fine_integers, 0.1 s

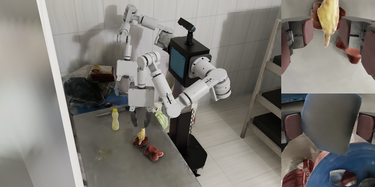R 477 -127 83, 23 34 -91, 96 -23 16, 71. L 498 340 160, 3 2 -100, -91 42 -1, 53. Camera 909 1477 1232, -28 -78 -56, -94 34 0
47717,-12704,8257,-22926,-18781,-6128,7084,49765,33955,16035,-16744,26188,63,5285

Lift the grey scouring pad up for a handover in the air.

48370,-6507,10852,-21916,-18495,-6170,6859,49784,33962,16030,-16723,26202,62,5258
